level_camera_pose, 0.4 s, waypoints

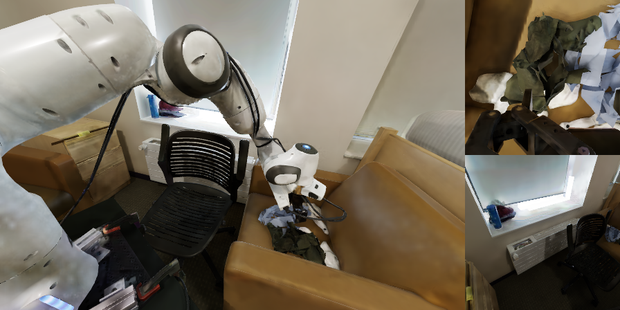R 308 536 469, 16 98 9, -12 -7 99, 86. Camera 458, 4 48 87, 100 -7 0
R577634367516598509488493599086

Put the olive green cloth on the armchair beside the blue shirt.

R562609361505600503459499591088
